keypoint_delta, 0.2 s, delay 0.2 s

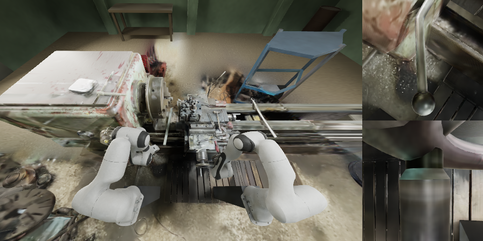R 346 1212 194, -15 99 -3, 99 15 0, 10. L -321 1194 307, -5 100 7, 82 1 57, 7. Camera 962, 0 85 53, 100 0 0

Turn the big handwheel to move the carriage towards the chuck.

R547567495508501499499499498 L500500500504500502496500497
